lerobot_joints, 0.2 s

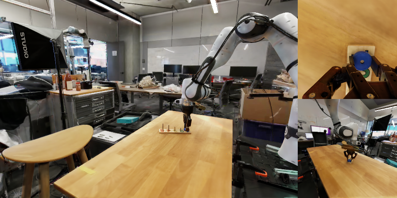R joints -16 31 1 -125 0 156 -46, 529 -149 30, -1 1 -100, -50 87 1, 37. Camera 263 828 432, 49 -85 -20, -86 -50 1
{"j1.pos": -16.3, "j2.pos": 31.1, "j3.pos": 0.7, "j4.pos": -124.9, "j5.pos": 0.4, "j6.pos": 156.0, "j7.pos": -46.0, "grip.pos": 43}

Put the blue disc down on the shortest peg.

{"j1.pos": -16.3, "j2.pos": 31.7, "j3.pos": 0.6, "j4.pos": -124.9, "j5.pos": 0.3, "j6.pos": 156.6, "j7.pos": -46.0, "grip.pos": 0}
